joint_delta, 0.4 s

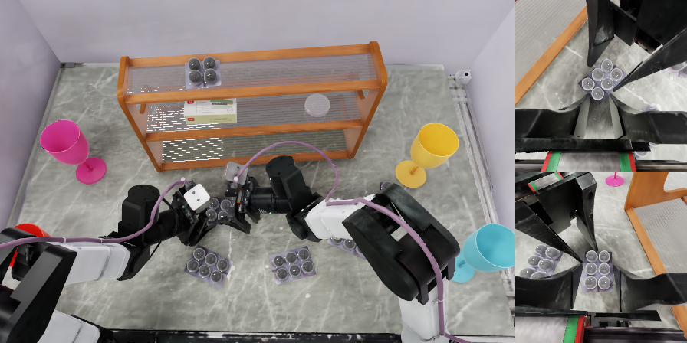R joints 39 120 55 39 -40 -17, 311 79 34, 13 93 -35, 99 -14 -1, 66. L joints -20 94 21 39 29 18, 291 119 21, 51 -71 -48, -81 -59 2, 41. Camera -4 -7 852, 44 1 -90, 2 -100 -1

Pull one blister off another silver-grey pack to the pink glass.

R498520510501497502501 L501502514496498500499
